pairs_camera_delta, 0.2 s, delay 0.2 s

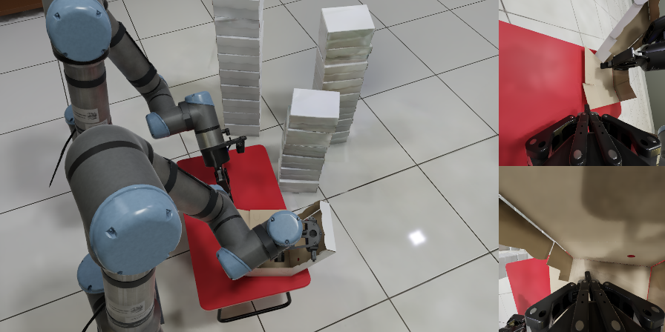R 78 210 1185, 0 26 97, 2 97 -26, 1. L -59 102 1240, 28 95 16, 1 16 -99, 0. Camera 1088, 0 -60 -80

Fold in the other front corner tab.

R: grip=-1 | L: position x=-3 y=+0 z=+3 rotation rx=+0.5 ry=+0.3 rz=+0.4 grip=-1
